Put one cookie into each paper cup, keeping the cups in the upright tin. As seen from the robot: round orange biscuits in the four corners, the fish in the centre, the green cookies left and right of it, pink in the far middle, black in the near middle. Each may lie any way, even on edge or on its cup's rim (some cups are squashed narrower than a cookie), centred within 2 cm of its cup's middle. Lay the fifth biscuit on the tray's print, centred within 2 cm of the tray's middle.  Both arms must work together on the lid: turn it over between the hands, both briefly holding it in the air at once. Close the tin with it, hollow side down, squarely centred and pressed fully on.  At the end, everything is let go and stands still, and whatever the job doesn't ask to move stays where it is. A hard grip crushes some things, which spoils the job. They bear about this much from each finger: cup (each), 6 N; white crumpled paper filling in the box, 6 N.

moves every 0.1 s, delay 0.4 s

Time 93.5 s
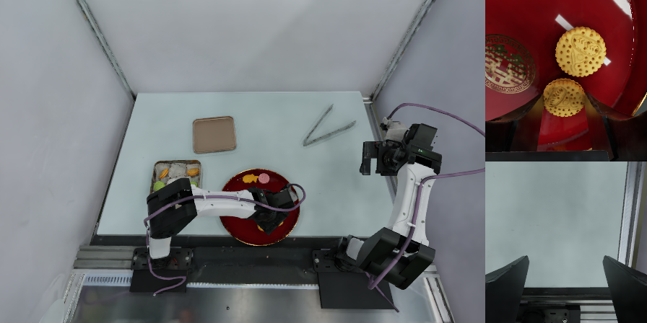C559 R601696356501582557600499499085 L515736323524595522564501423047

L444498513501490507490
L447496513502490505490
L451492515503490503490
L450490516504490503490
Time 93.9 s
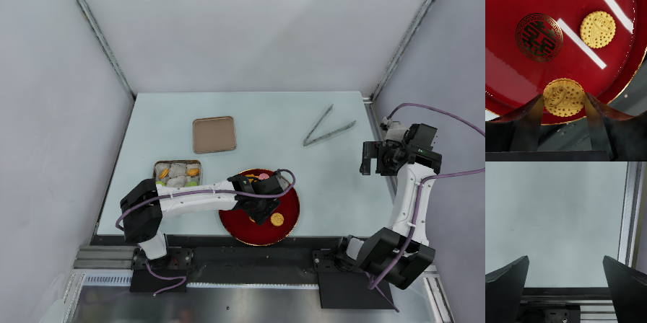C559 R601696356501582557600499499085 L503723327525594525570501429047

L451490516504491503490
L450493515504491504490
L449494514504492505490
L448494514504492505490
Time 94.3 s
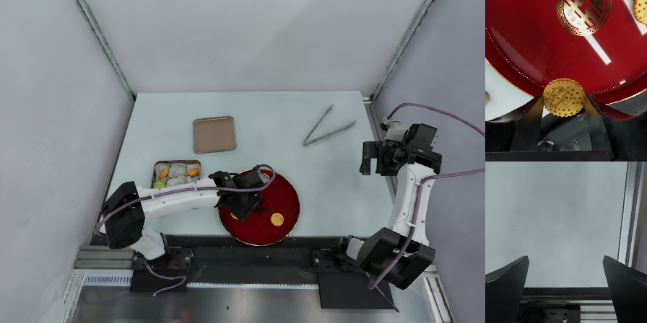C559 R601696356501582557600499499085 L487722330518594528578503438047

L449494513504492506490
L448494513503492506490
L449494512503492506490
L449495512503492506490
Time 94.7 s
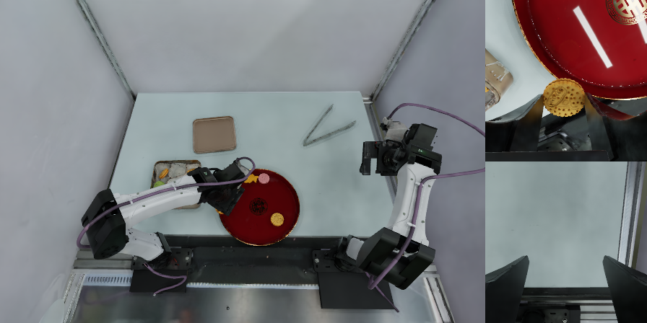C559 R601696356501582557600499499085 L475721334514594531583506445047

L448496511502493506490
L448496511502494506490
L449496510502494506490
L450496509502495506490
